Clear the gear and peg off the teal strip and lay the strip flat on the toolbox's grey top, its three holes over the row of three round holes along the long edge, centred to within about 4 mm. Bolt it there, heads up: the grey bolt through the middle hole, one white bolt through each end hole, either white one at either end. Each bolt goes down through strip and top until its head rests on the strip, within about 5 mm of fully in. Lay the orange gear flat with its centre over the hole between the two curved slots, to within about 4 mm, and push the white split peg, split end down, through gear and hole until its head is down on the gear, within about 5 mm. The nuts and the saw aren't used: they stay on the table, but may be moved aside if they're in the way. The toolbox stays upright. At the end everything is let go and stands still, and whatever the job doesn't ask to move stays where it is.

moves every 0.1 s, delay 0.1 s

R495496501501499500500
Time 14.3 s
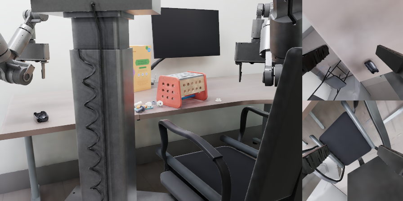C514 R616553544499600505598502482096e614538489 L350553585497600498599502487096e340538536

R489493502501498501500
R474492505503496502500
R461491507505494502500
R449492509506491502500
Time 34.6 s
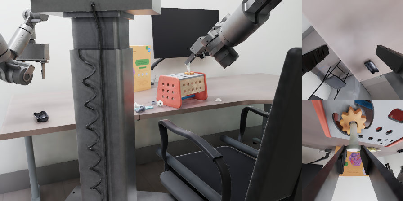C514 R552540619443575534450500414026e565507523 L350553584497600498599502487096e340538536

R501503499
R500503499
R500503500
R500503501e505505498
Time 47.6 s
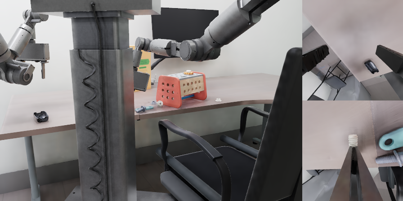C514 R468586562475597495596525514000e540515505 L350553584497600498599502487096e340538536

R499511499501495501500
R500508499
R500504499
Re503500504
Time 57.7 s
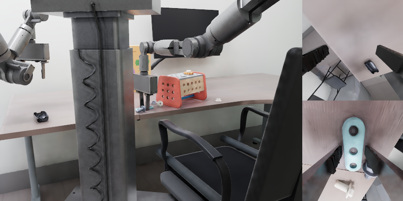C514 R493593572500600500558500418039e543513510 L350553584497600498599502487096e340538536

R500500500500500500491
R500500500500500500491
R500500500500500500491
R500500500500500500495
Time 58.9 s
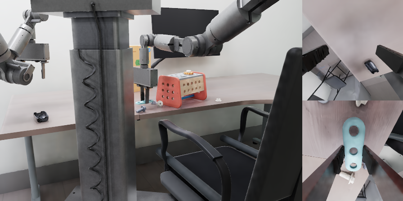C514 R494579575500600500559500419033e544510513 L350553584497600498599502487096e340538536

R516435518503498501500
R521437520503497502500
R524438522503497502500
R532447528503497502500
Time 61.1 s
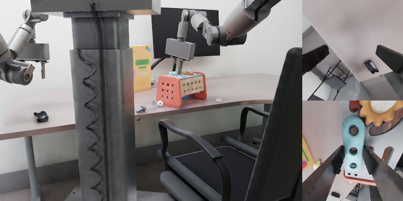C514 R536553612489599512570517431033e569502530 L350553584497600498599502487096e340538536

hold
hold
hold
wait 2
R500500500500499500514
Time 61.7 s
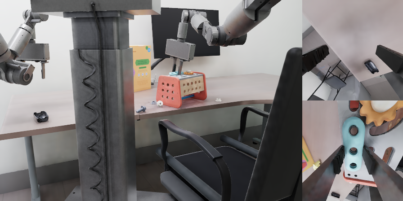C514 R536553612489599512570517431033e569502530 L350553584497600498599502487096e340538536

R500500500500499500508
hold
hold
hold
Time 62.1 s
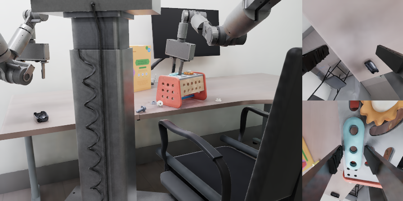C514 R536553612489599512571517431041e569502530 L350553584497600498599502487096e340538536

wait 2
R500495499
R499490498
R495484494499501500500
R491479489
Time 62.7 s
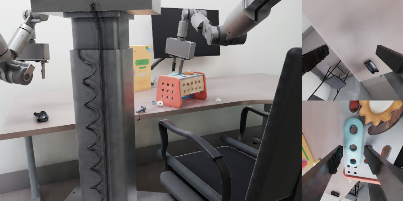C514 R536549611489599511570516431041e568502530 L350553584497600498599502487096e340538536

R482484478497501500500
R474492469495502500500
R466501461493502499500e470508485
R461507456493503499500e466510480
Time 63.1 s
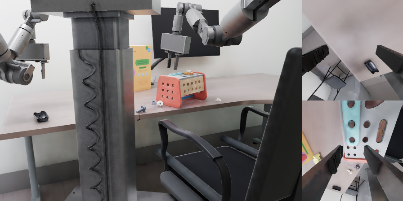C514 R526545598490599505568510428041e561503526 L350553584497600498599502487096e340538536

R457518454493503501500
R460528454493502501500
R463536457494502501500
R465542460494502502500
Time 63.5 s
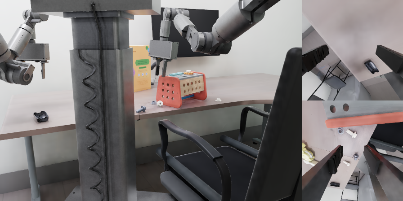C514 R509556579489599496565504424041e551510516 L350553584497600498599502487096e340538536

R470543464495502502500
R473542468496502502500
R480537476497501501500
R486531483497500501500
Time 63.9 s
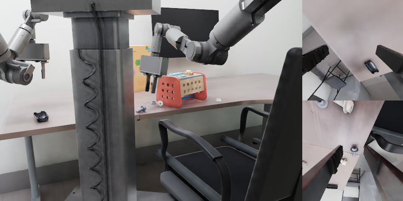C514 R498573567486599490563501422041e546517507 L350553584497600498599502487096e340538536

R492522490
R495515494
R498508497
R500502499
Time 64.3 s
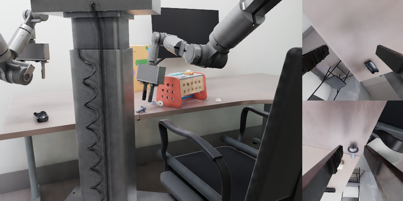C514 R495580564486598488563500422041e545519504 L350553584497600498599502487096e340538536

hold
hold
R499504500500500500495
R498508499500501500495
R498514498500501500494
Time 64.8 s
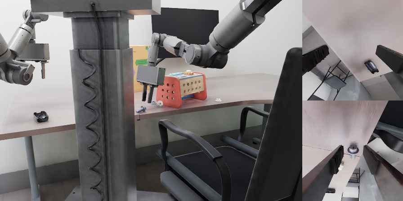C514 R495582564486598489562500422037e545520503 L350553584497600498599502487096e340538536

R497518497500500500495
R498516497
R499513498
R499509499
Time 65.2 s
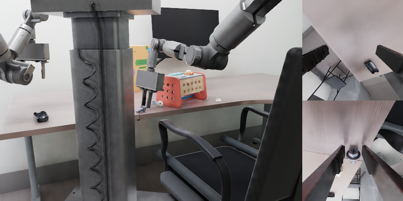C514 R494589563485598489562500422033e546521502 L350553584497600498599502487096e340538536

R499506499
R500503499e505502502
Re505502503
hold
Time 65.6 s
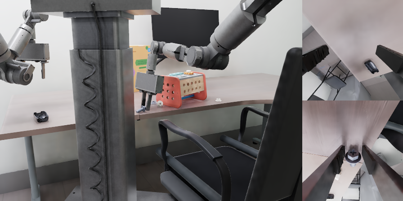C514 R494590562485598489562500422033e546521502 L350553584497600498599502487096e340538536

hold
hold
R500499500500500500467
R500500500500500500467
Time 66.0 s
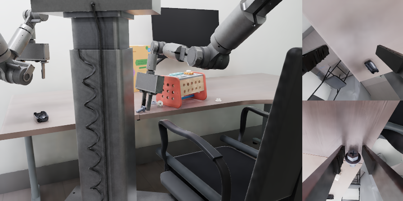C514 R494590562486598489562500422020e547521503 L350553584497600498599502487096e340538536

R500500501500500500480
R500500500500500500480
R500500500500500500480
hold
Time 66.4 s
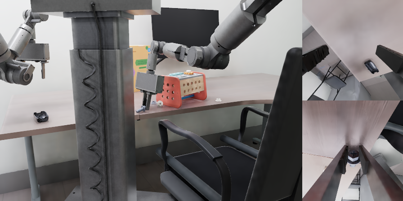C514 R494590562486598489562500422020e547521503 L350553584497600498599502487096e340538536

hold
R500491501
R501483502501500499490
R506470508504500497490
R511460513506499495490
R517453522509499491490
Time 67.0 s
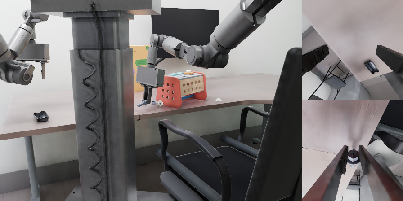C514 R497578565490599493563501422020e546519505 L350553584497600498599502487096e340538536

R522449527512499489490
R525450530513498488490
R526453532513497487490e505484521
R527455533513498486490
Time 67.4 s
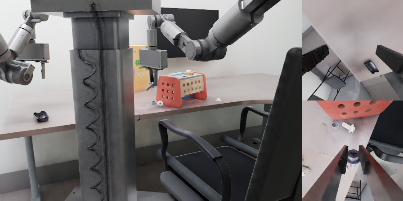C514 R507557578508599512565503424020e547514511 L350553584497600498599502487096e340538536

R530456535514498485490
R531461537515498484490
R532466538515498483490
R534474539516497483490
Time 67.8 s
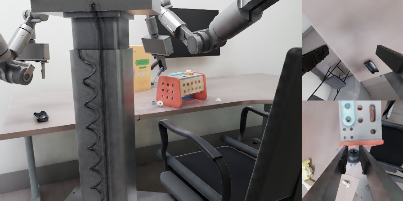C514 R521540593531589533568504427020e550509518 L350553584497600498599502487096e340538536

R536480541516498482490
R534488537514499483490
R530493533513498484490e507507498
R524502526510499487490e503510494
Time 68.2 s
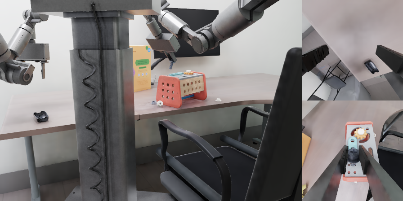C514 R535534610550569553571503430020e554509521 L350553584497600498599502487096e340538536

R517510518507499491490
R510511510504500495490
R505512504
R501507501
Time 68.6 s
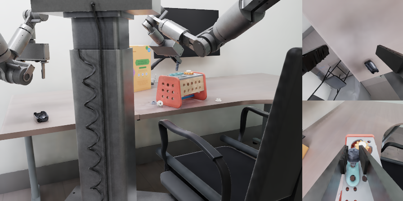C514 R540538615555561557572501430020e555511519 L350553584497600498599502487096e340538536

R500502500e498503496
hold
hold
hold
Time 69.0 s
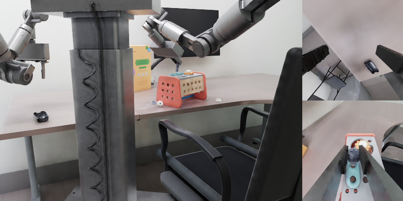C514 R540539615555561557571501430020e555512518 L350553584497600498599502487096e340538536

hold
R499504499
R498507498
R499505499
R500503500
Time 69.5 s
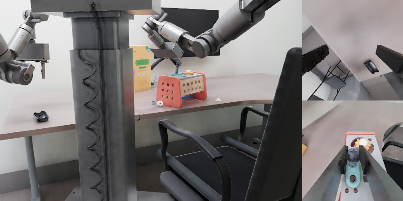C514 R539540615555561557572501430020e555512518 L350553584497600498599502487096e340538536

R500503501
R501503501
hold
R500501500e495503495
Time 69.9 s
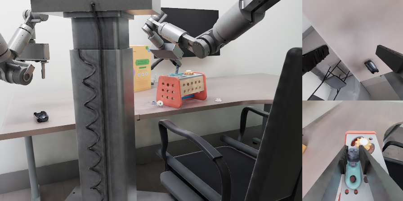C514 R539541615555561557572501430020e554513517 L350553584497600498599502487096e340538536

R499502500e494503494
R498504498
R499503498
R499502499
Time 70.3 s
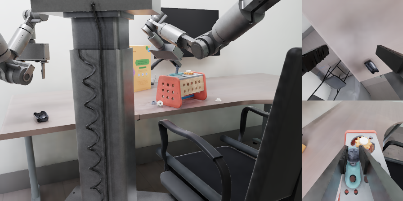C514 R539543615555561557571501430020e553514516 L350553584497600498599502487096e340538536

R499501500502500499490
R499501500503500498490
R499502499504500496490
R498501498505500495490
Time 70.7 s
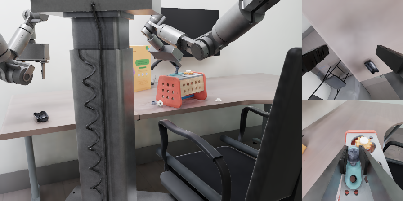C514 R539543615557556560572502430020e553515515 L350553584497600498599502487096e340538536

R498502497505500495490
R498502497504500496490
R498501499502500498490
Re495501496
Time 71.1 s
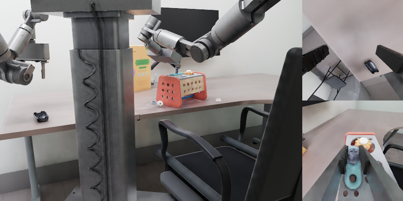C514 R538544614560550563572501430020e552516513 L350553584497600498599502487096e340538536

hold
hold
hold
hold
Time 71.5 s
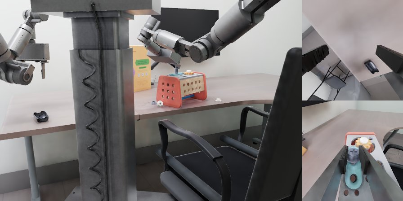C514 R538543614560549563572501430020e551516512 L350553584497600498599502487096e340538536

hold
hold
hold
hold
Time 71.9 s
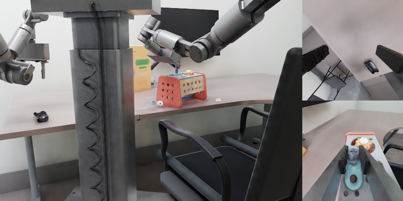C514 R538543614560549563572502430020e551517512 L350553584497600498599502487096e340538536

R500502499502500498490
R499504499504500496490
R498507499503500497490
R499507499502500498490
R500507499
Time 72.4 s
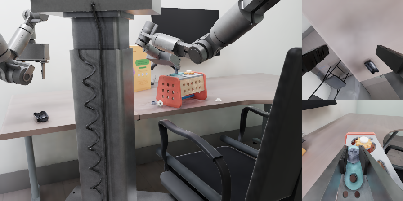C514 R538546614562544565572502430020e550517511 L350553584497600498599502487096e340538536

R499508499
R499507500
R500506500
R500505500
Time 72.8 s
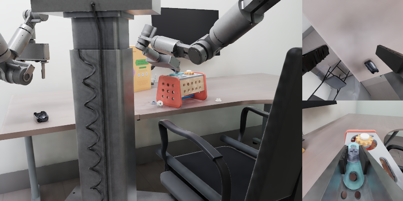C514 R538549614562543565572501430020e549518510 L350553584497600498599502487096e340538536

R500503500
hold
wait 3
R500500500500500500536
R500500500500500500536
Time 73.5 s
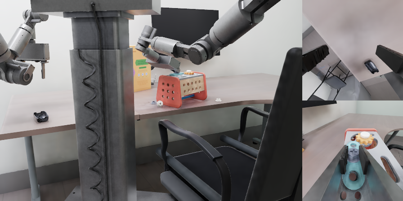C514 R538549614562543565572502430034e549518510 L350553584497600498599502487096e340538536

R500500500500500500521
hold
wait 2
R498496498
R496493496
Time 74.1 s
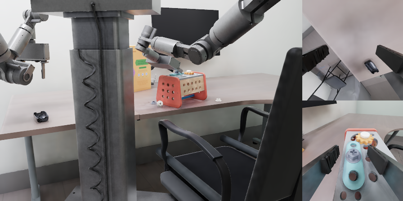C514 R537549613562543565571502430055e549518510 L350553584497600498599502487096e340538536

R491490491498498500500
R486488487496497500500
R480491480494495501500
R475494475492492502500
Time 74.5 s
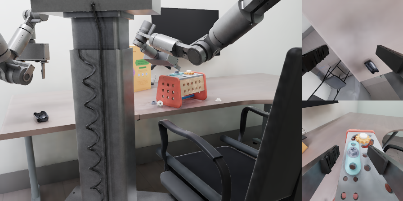C514 R531544607559547565575498434055e548519507 L350553584497600498599502487096e340538536

R470500470489490502500
R465504466487489502500
R462508464487487502500
R462511462488485502500
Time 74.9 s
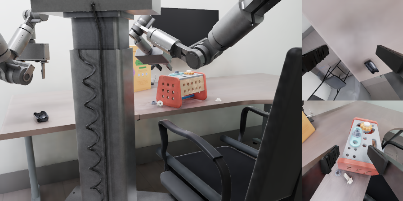C514 R517546593546561564585489449055e546523502 L350553584497600498599502487096e340538536

R463515462488484502500e500509488
R463518463488484502500e501508490
R465520466489483501500
R464522465490483501500
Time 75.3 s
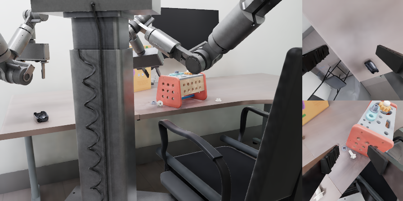C514 R501553577529573562595484474055e545527495 L350553584497600498599502487096e340538536

R465524465491483501500
R465526465491482502500
R466527465492481502500
R467527466493481501500e508510489
